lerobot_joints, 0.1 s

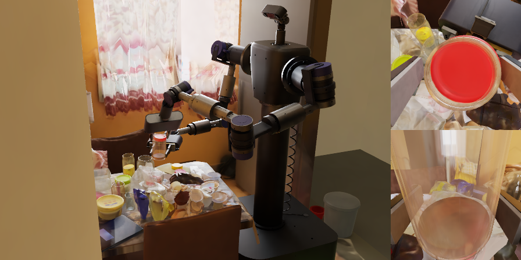R joints 110 -98 -82 -70 78 50 -89, 557 19 193, 48 88 -7, 88 -48 1, 62. L joints 12 64 -15 -80 -96 59 27, 551 18 277, -2 -65 -76, -100 1 1, 66. Camera 978 1677 932, -32 -88 -34, -94 34 0
{"right_j1.pos": 110.3, "right_j2.pos": -97.8, "right_j3.pos": -82.1, "right_j4.pos": -69.7, "right_j5.pos": 77.9, "right_j6.pos": 50.5, "right_j7.pos": -89.0, "right_grip.pos": 69, "left_j1.pos": 12.0, "left_j2.pos": 64.4, "left_j3.pos": -14.9, "left_j4.pos": -79.8, "left_j5.pos": -95.8, "left_j6.pos": 59.2, "left_j7.pos": 26.8, "left_grip.pos": 74}

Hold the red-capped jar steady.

{"right_j1.pos": 110.3, "right_j2.pos": -97.8, "right_j3.pos": -82.1, "right_j4.pos": -69.7, "right_j5.pos": 77.9, "right_j6.pos": 50.5, "right_j7.pos": -89.1, "right_grip.pos": 58, "left_j1.pos": 12.0, "left_j2.pos": 64.5, "left_j3.pos": -15.1, "left_j4.pos": -79.4, "left_j5.pos": -95.8, "left_j6.pos": 58.8, "left_j7.pos": 27.6, "left_grip.pos": 67}
